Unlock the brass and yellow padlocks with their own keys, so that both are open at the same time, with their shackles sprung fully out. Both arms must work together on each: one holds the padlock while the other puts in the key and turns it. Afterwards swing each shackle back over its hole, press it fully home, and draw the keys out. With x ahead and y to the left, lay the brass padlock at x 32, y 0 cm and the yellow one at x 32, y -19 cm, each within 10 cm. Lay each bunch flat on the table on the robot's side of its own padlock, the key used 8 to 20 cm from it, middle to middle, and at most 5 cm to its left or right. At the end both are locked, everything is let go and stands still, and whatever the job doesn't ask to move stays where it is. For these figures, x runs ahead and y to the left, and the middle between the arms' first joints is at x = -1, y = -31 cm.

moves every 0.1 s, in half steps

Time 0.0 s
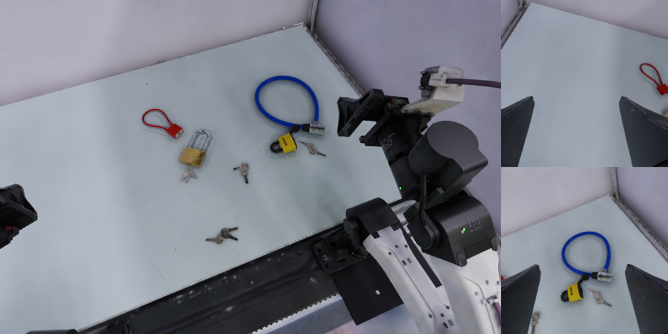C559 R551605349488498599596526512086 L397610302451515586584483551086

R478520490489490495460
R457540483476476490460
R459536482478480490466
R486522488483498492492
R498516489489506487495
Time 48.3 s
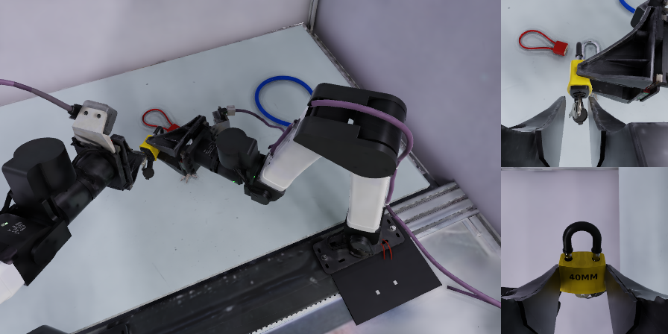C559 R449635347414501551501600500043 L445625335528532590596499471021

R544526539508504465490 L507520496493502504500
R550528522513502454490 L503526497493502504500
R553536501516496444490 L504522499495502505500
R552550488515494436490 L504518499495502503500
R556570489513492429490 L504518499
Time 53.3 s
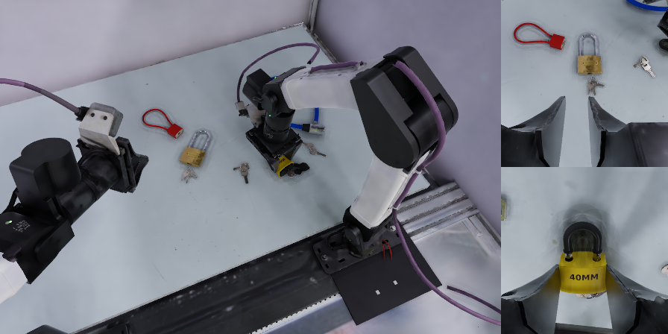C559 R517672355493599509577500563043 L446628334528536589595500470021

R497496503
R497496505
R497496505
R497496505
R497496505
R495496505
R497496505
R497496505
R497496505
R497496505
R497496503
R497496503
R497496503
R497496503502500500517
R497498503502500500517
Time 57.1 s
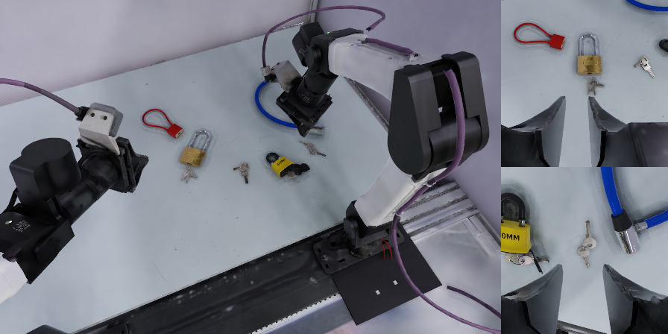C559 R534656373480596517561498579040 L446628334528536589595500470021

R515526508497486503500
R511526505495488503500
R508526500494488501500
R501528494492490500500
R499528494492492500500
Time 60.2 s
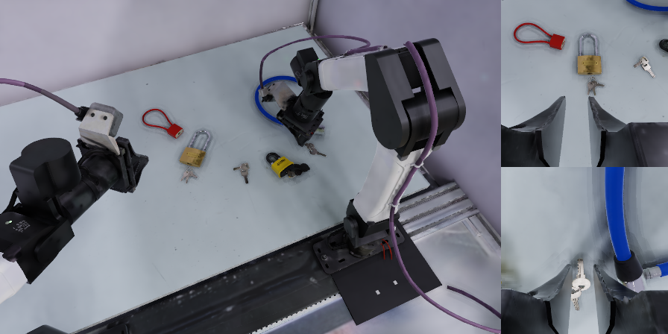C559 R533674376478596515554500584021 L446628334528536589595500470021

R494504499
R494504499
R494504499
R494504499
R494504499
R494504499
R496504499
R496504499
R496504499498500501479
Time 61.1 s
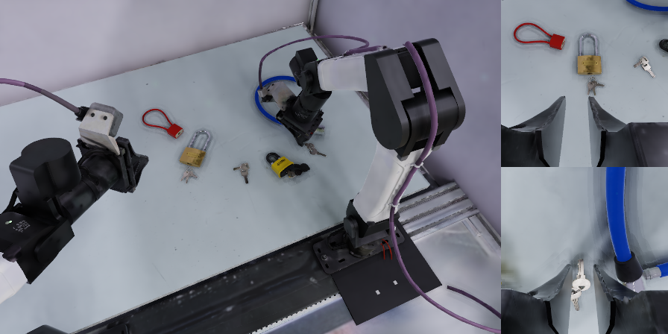C559 R533674376478596515554499584016 L446628334528536589595500470021

R496504499498500501479
R497504497498500500488
R497504495498500501495
R497504495498500501495
R498504493496500501495
R493464494498502501495
R489422493500504502495
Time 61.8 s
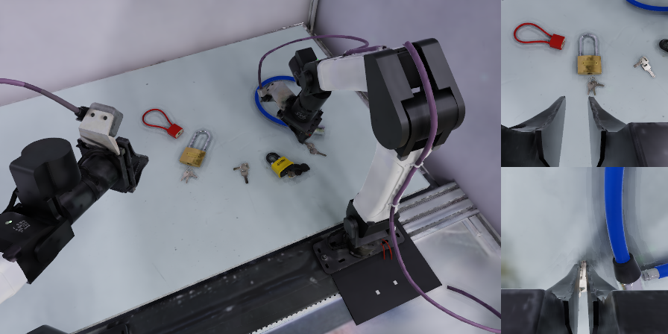C559 R532674375478596514553500585006 L446628334528536589595500470021

R474400490505512505495
R463382493514522510495
R446394487521532517495
R439414481524542520495
R435434480523548526495
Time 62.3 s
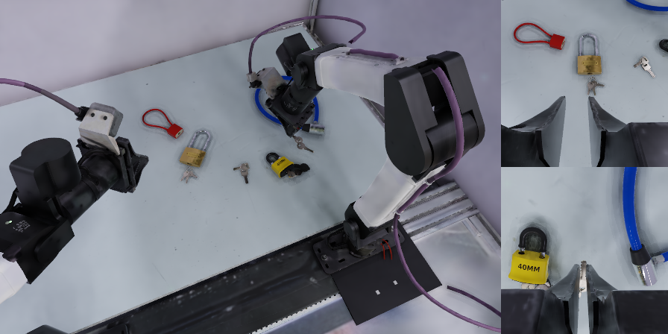C559 R521660372472593523561499579006 L446628334528536589595500470021

R434450482524552528495
R435454488523554534495
R431452498526556539495
R429448504524554545495
R428444507523552549495
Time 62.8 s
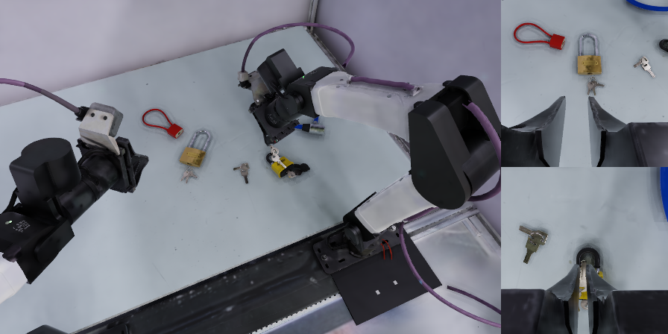C559 R509658364464586535576505565006 L446628334528536589595500470021

R428442509520550554495
R427440511519548556495
R427440511517546560495
R427436511514544561495
R427434513511542564495
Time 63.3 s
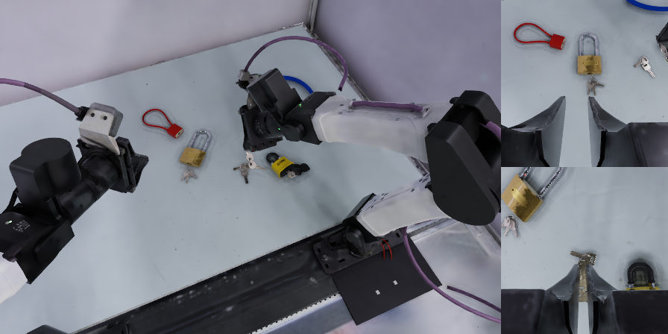C559 R495655359450573547584528547006 L446628334528536589595500470021

R427430513511540566495
R427428513508536568495
R427424513508534570495
R426420515505532571495
R426420515504530571495
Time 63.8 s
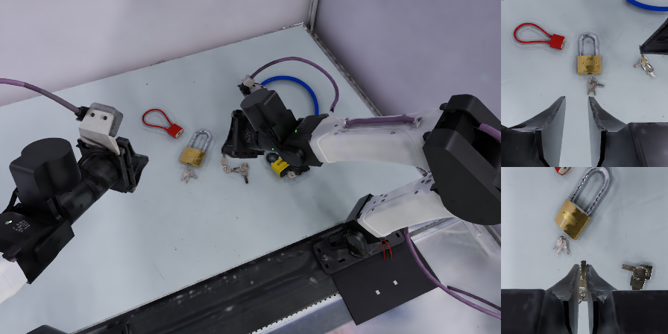C559 R482652355437557553577555533006 L446628334528536589595500470021

R428420516499528572495
R431426514497526571495
R434430511493524570495
R434426509491522572495
R434420511490520574495
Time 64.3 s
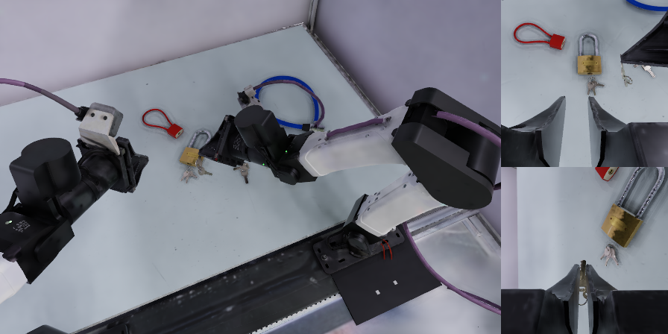C559 R470649352426540555558579521006 L446628334528536589595500470021

R438416512488518573495
R440416510488516573495
R440414508486514575495
R444414503485512572495
R450416502486510569495
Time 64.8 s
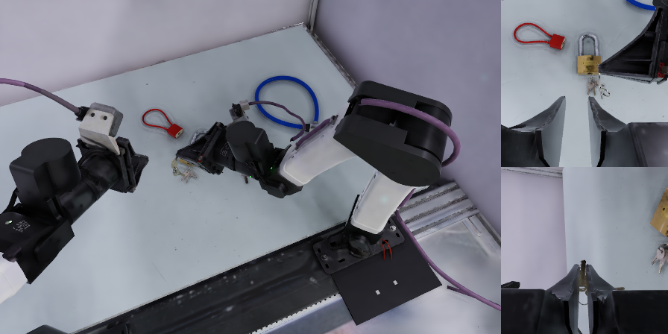C559 R460647349419525553534594508006 L446628334528536589595500470021

R464416506490510557495
R474416506496510550495
R480420506498510541495
R483426504502510535495
R485438504501510529495
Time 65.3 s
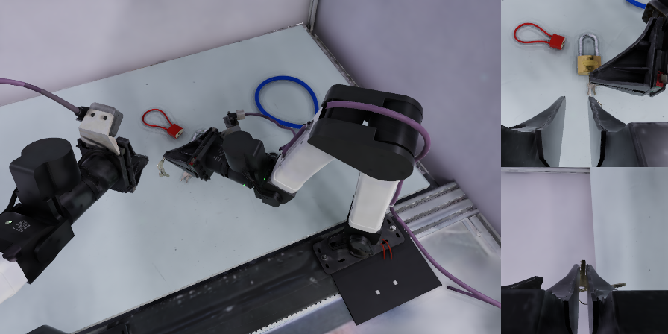C559 R454642345415513551515599500006 L446628334528536589595500470021

R486444507502510527495
R487446509500510525495
R487444509500510525495
R489444510503510523495
R490444514503510521495
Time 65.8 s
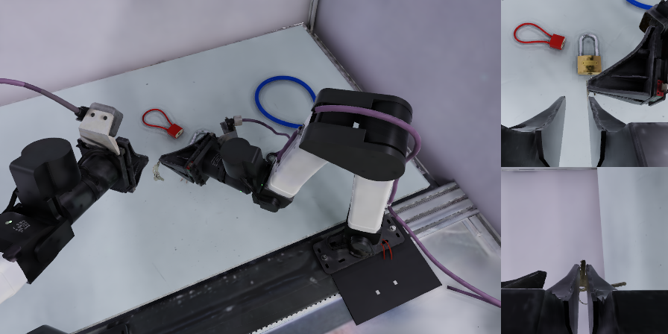C559 R452642342415510551510599497006 L446628334528536589595500470021

R493448519506510520495
R495448521506510518495
R495448521506510518495
R497450522504510515495
R495452519504508515495
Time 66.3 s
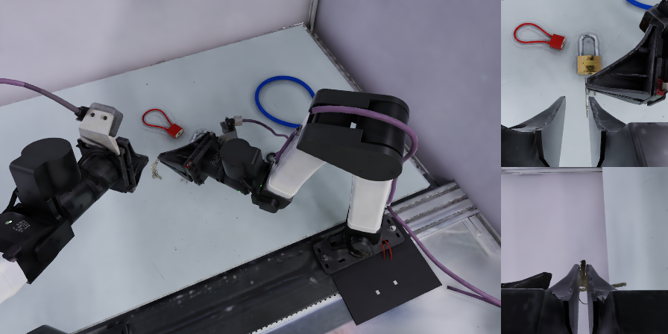C559 R452640343415507553506600498006 L446628334528536589595500470021

R496460516503506513495
R498470508504504509495
R501482504
R502490500
R502494500
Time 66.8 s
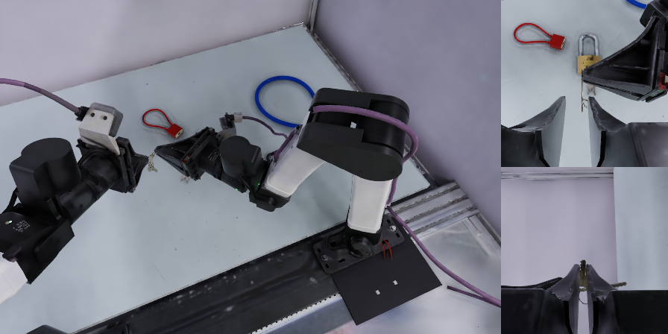C559 R451636344417502555502600499005 L446628334528536589595500470021

R500494498
R500496498
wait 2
R500504498
R500504498
R500504498
R500504498
R500504498
R500504498
R500504500
R500504500
R500504498
R500504500
L507506506500500502494
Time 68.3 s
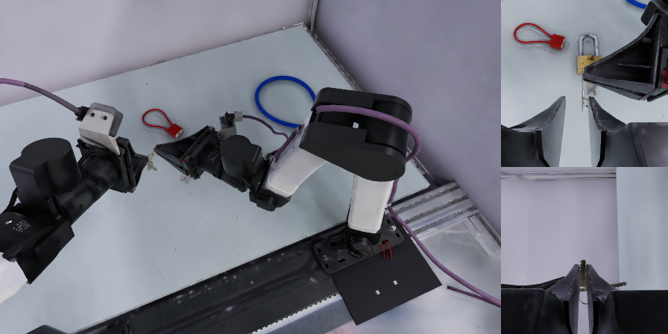C559 R451635344416501555501600500005 L446628334528536589595500470021

R500504500 L511512513501500502494
L515514516501500502495
L512510517
L507508514
L503508513
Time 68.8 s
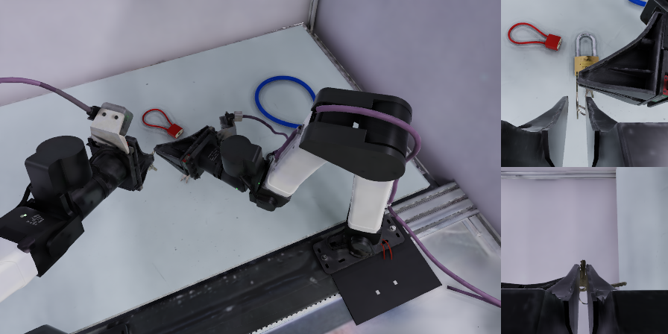C559 R451635344416501555501600500005 L449630337529537588595500469016

L501512513
L502516511
L501514506
L500514502
L499514498
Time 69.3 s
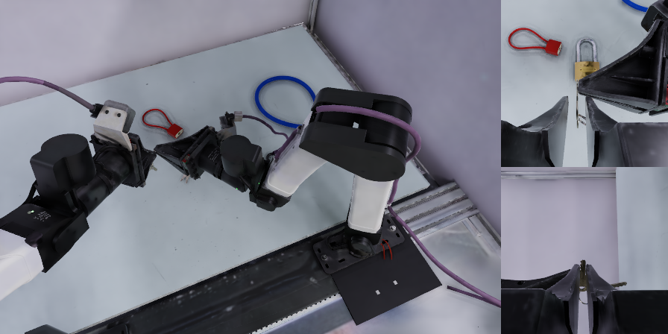C559 R451635344416501555501600500005 L449630339529535589595500469016

L497514497
L497516495
L497518495
L497516495
L499508498
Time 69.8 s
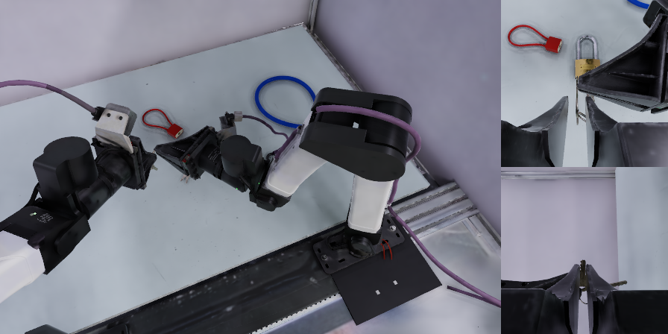C559 R451635344417501555501600500006 L449632338528536589595501470016

hold
hold
hold
hold
L500500500500500500484
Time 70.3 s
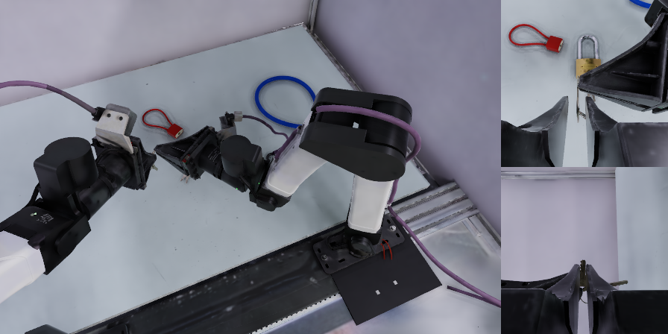C559 R451635344417501555501600500006 L449632338528536589595501470012

L500500500500500500484
L500500500500500500492
hold
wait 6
R500500500498500500517
R500502500498500500517
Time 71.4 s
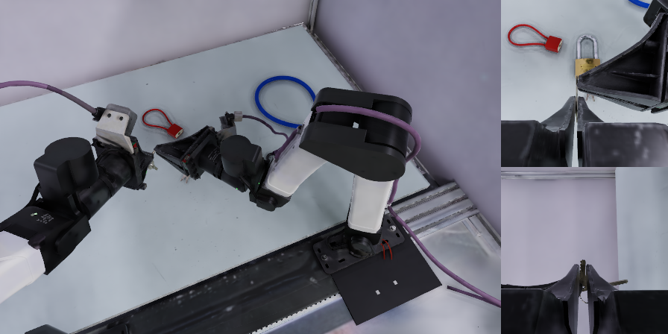C559 R451635344417501555501600500013 L449632338528536589595501470001

R500500500498500500515
hold
hold
hold
hold
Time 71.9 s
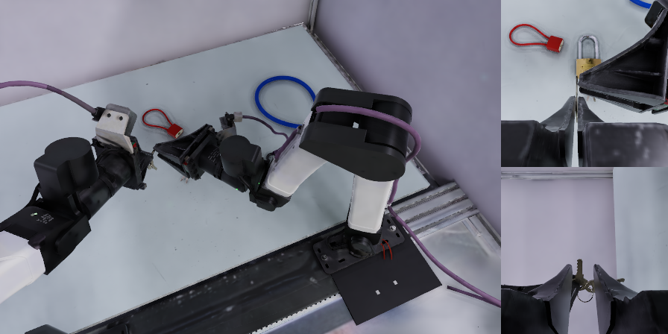C559 R451636344417503555503600499021 L449632338527536589595501470001

R522496511
R544494521
R541506526495502486540
R524516520491502471540
R504526509488500458540 L500500498
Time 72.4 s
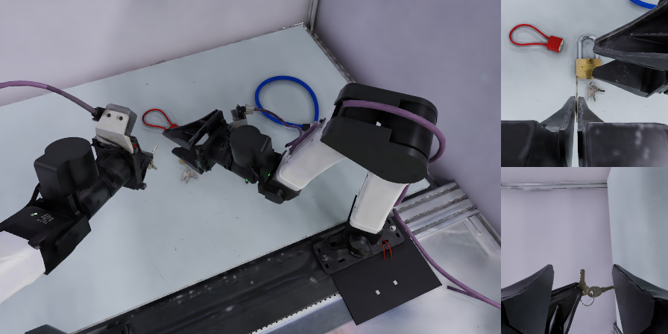C559 R457635349419508558507600497061 L449632338527536589595501470001

R496542507484498447523 L499500496
R498556510484500439518 L498500493
R505568512481500432507 L496498491
R510574511482500430500 L495496488
R514572512482500430500 L495492486
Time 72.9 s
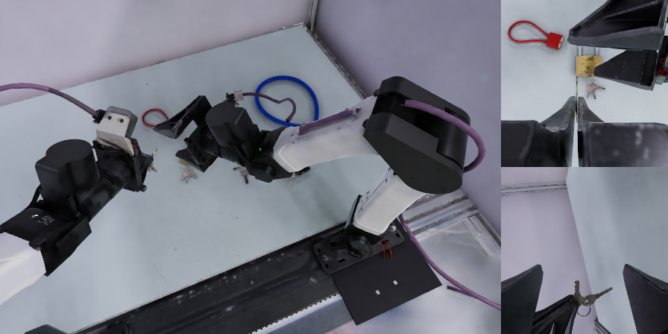C559 R455638352425536555535593488081 L449633337527536589595501470002

R518568511481500432500 L493490486
R520568511482500430500 L493490486
R522574511480500429500 L493494486
R526584512479500425500 L491496486
R531586509479500425500 L491498486496500499499
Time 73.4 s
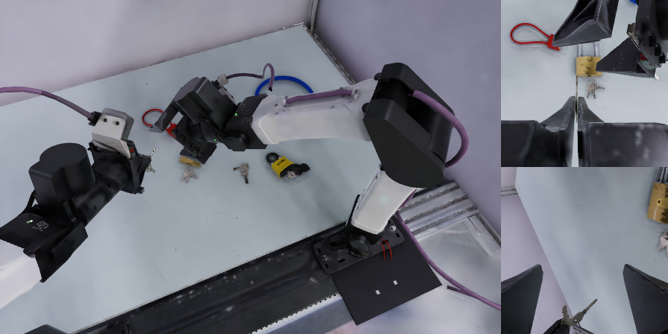C559 R453642354440563550563575479081 L448632336528535590595501470002

R535582510479498425500 L489500485
R536576511480498427500 L490502483
R538572511480498427500 L490502483
R541570510479498427500 L492504484
R543568508479496427500 L495504486
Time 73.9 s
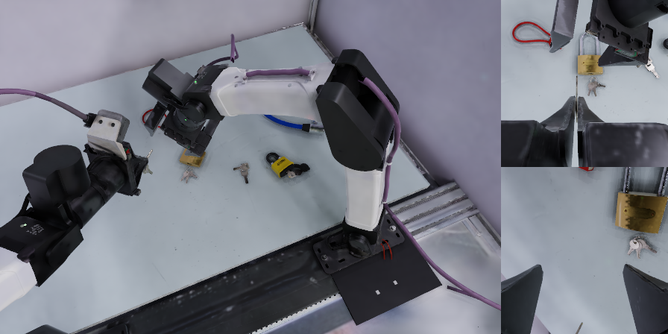C559 R453648357462583541582551473081 L447631335527535590596501471002

R546564505478496429500 L497504489
R550560504481496434500 L496504491
R551554500482496440500 L496502491
R552550498483496444500 L496502493
R549546500484496447500 L497502495
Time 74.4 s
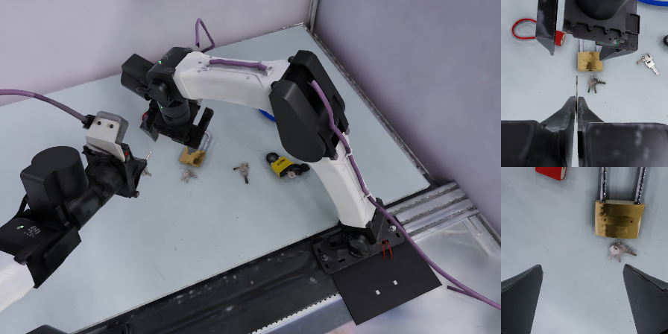C559 R453655360488595530593522471081 L446632334528536589595501470002

R549544502484494447500
R548540499487496454500
R548534495490496463500
R549526491493496469500
R541518493497496477500
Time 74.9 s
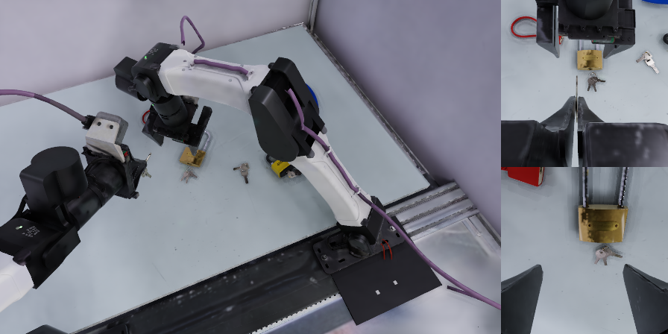C559 R456658360501597524596506471081 L446632334528536589595500470002

R531518499498498481500
R526516502500498484500
R520516503501498486500
R516516502500498490500
R510510500499500494500
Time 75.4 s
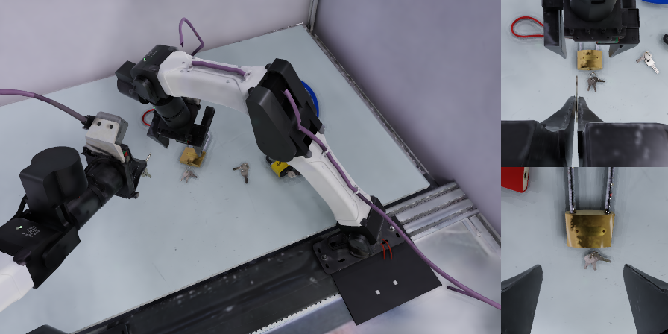C559 R459659360507597524596500472081 L446632334528536589595500470002

R504504501
hold
hold
hold
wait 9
R504520509500500500494
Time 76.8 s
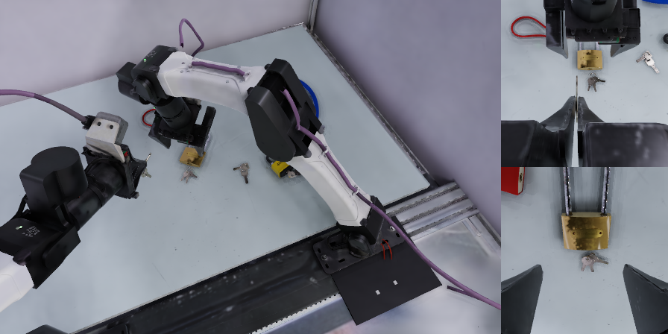C559 R459660360508597524596499472081 L446632334528536589595500470002

R510536517500502500494
R516548520
R519550517
R510542511
R501536502
